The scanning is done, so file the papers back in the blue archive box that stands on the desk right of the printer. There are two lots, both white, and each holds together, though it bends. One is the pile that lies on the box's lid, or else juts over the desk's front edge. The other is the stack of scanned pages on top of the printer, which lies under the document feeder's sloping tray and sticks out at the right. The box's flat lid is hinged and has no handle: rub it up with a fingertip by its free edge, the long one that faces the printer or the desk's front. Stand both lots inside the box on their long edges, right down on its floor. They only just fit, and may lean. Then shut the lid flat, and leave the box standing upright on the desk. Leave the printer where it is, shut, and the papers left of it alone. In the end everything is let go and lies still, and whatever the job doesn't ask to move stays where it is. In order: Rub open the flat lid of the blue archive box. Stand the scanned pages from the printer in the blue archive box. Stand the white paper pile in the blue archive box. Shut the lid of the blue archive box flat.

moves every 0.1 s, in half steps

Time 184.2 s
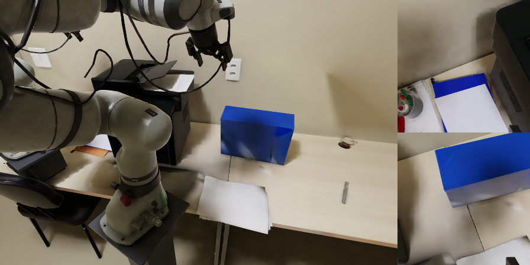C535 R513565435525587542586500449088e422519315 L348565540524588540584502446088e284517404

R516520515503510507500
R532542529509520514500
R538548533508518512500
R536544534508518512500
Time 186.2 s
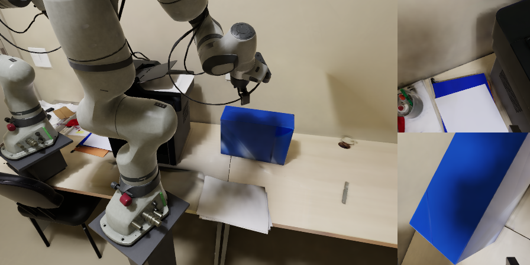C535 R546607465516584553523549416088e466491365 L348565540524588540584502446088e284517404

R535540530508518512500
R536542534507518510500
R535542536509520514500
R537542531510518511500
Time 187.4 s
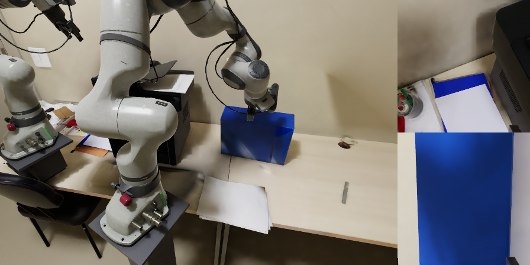C535 R565633482517579559479561423088e474506411 L348565540524588540584502446088e284517404

R502524504
R502536504
R503532507
R503520507501502502500
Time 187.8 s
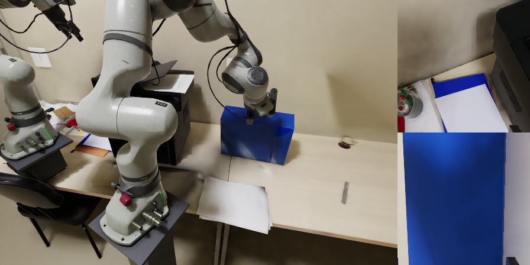C535 R565638483517579559479561424088e476509415 L348565540524588540584502446088e284517404

R504516503
R504518503
R503516505
R502516504
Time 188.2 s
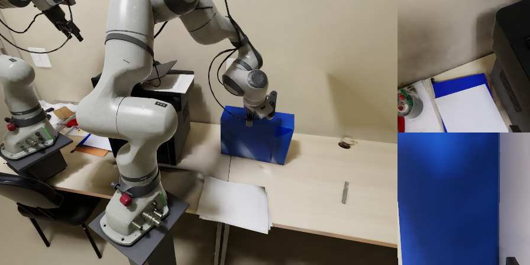C535 R565641483517579559478561424088e477511416 L348565540524588540584502446088e284517404

R504516503
R504510503
R502504504
hold
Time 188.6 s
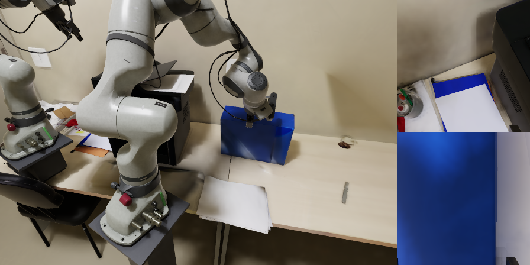C535 R565643483517579559478561424088e477512418 L348565540524588540584502446088e284517404

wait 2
R503504505
R505506511
R507506514
R506504513
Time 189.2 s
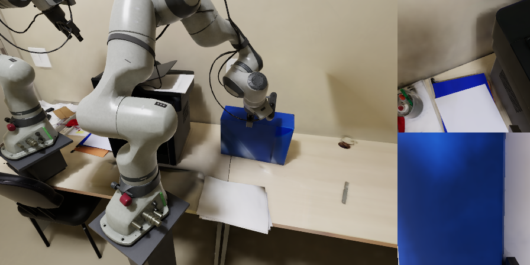C535 R566644485517579559478562424088e477513419 L348565540524588540584502446088e284517404

R503498507
R503494505
R503488505
R503484505502500499500
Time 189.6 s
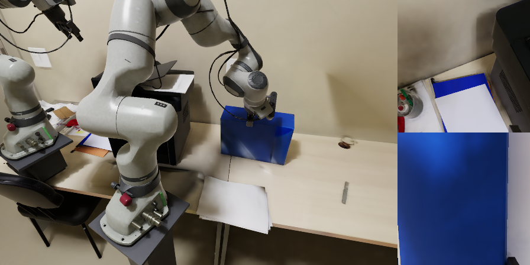C535 R566643486517579559478561424088e477513419 L348565540524588540584502446088e284517404

R501478506505500497500
R500476504508500498500
R500474504510500497500
R501474506510500497500
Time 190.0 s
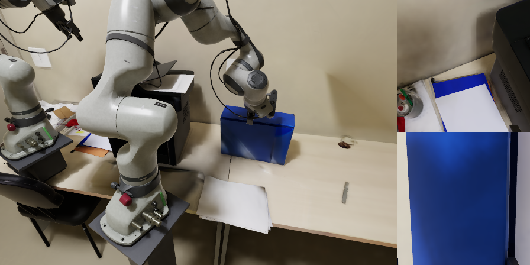C535 R566639486518576562479565427088e477511416 L348565540524588540584502446088e284517404

R501472506512500497500
R502470508514500497500
R502466508516500497500
R503466510516498497500
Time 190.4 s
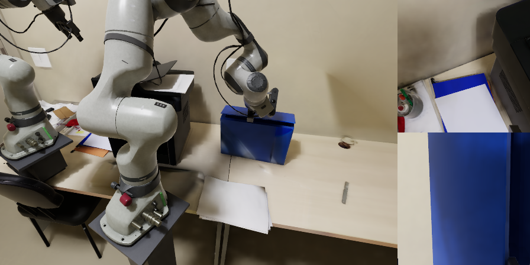C535 R567634487520570568480571432088e477508413 L348565540524588540584502446088e284517404

R503462514512500497500
R504460518508500498500
R507456532494500501500
R510456544480500505500
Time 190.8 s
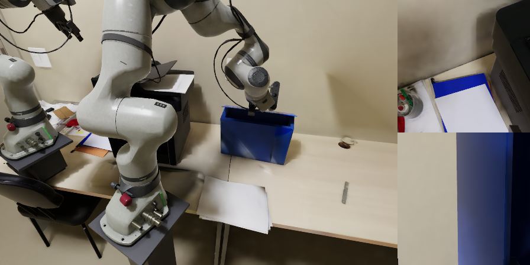C535 R568625491520569570481573434088e476506410 L348565540524588540584502446088e284517404

R515458559469500509500
R516464561465500510500
R513486531478500509500
R514488533478500509500
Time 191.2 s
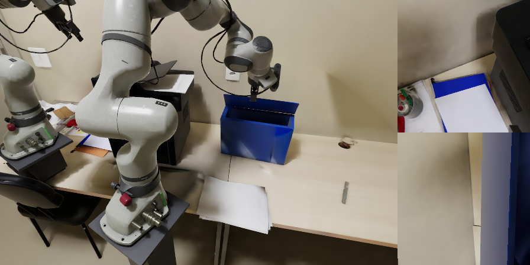C535 R570619501517581556478559422088e474508414 L348565540524588540584502446088e284517404

R516484541473500509500
R518478551474500506500
R515488555476502505500
R518498542475502508500
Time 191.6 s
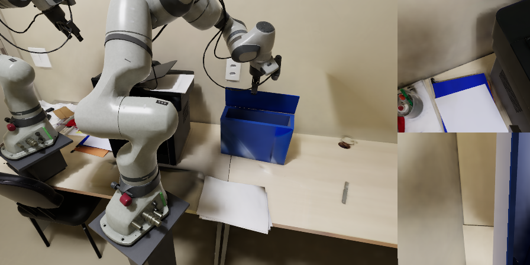C535 R572617510512589543476545414088e474514421 L348565540524588540584502446088e284517404

R523490551475500508500
R513492536487500504500
R513502518488502503500
R509502518490502503500
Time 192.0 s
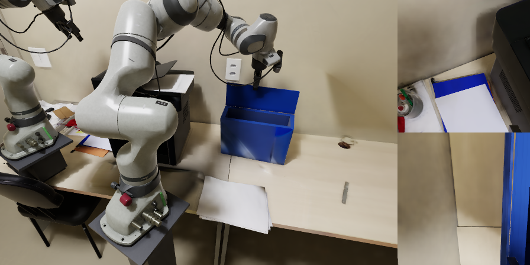C535 R575615517509594532474534410088e477522428 L348565540524588540584502446088e284517404

R508504530488500503500
R510504524490500503500
R509502514492500502500
R506500513494500501500
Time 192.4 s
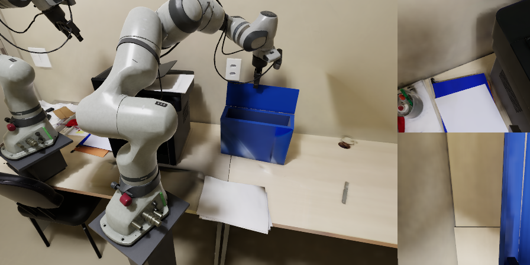C535 R577616523507596526474527407088e481529431 L348565540524588540584502446088e284517404

R504502513494502501500
R506504513492502502500
R506502513492500502500
R504502509
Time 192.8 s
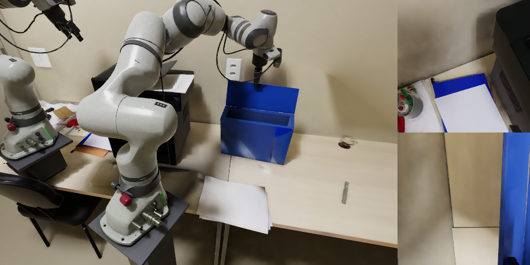C535 R577616525506597523473523407088e483533433 L348565540524588540584502446088e284517404

R502502504
hold
hold
hold
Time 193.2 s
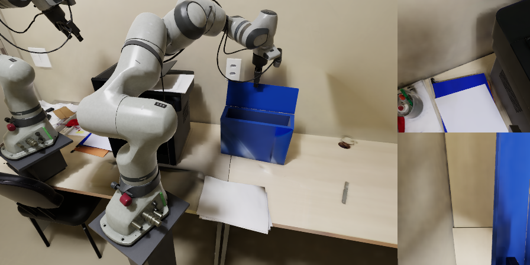C535 R578616526506597522473523406088e483532432 L348565540524588540584502446088e284517404

R492464479504494500500
R484430463511486499500
R469430441518478500500
R461466437520474499500
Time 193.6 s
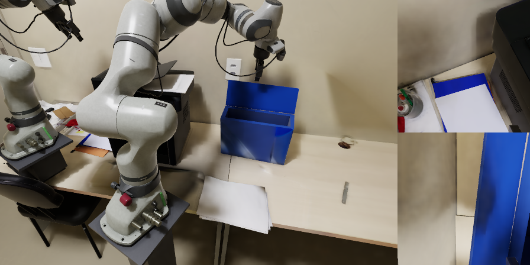C535 R574605518503595531485531406088e480520425 L348565540524588540584502446088e284517404

R472504460514484497500
R474498464514484497500
R466486457517476498500
R473488458515484499500
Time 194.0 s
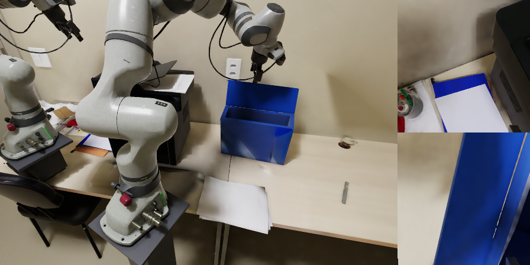C535 R568603509499591541498541409088e476510415 L348565540524588540584502446088e284517404

R472490456515484499500
R466492461519478498500
R473494462515484499500
R474488455515484499500
